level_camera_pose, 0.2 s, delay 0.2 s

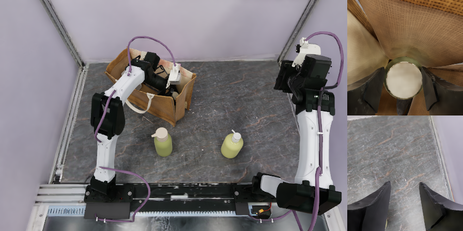R 388 631 503, 16 50 85, 98 0 -18, 43. L -10 832 573, 82 55 -16, -18 -1 -98, 58. Camera 979, -2 87 50, 100 2 0
R597658376516550585598500482043 L497708393582555484482499402058

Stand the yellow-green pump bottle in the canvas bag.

R597658376516550585598500482044 L498708394582555485482501402061
